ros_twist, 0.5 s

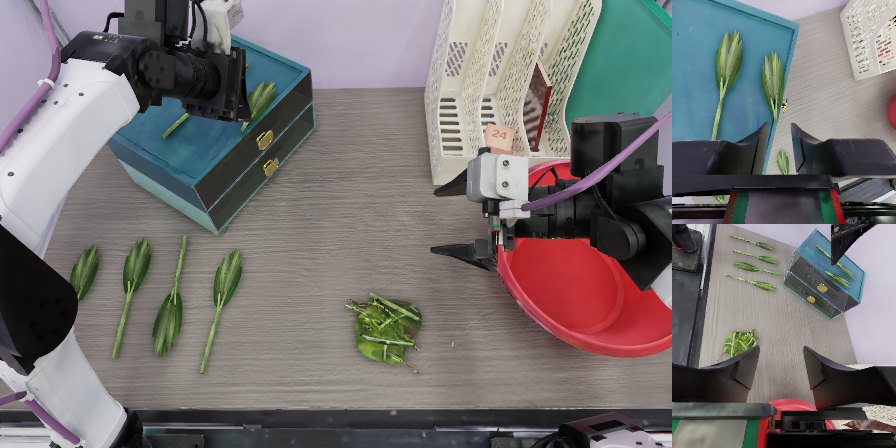R 268 -120 244, 21 90 -37, 94 -9 33, 72. L 484 175 224, 64 -31 -70, -34 -93 10, 34. Camera -7 4 707, 50 2 -86, 1 -100 -2

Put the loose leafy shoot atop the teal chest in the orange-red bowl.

right_twist: {linear: {x: 0.000, y: 0.000, z: 0.000}, angular: {x: 0.00, y: 0.00, z: 0.00}}
right_gripper: {position: 0.072}
left_twist: {linear: {x: 0.000, y: -0.001, z: 0.000}, angular: {x: -0.01, y: -0.01, z: 0.01}}
left_gripper: {position: 0.034}
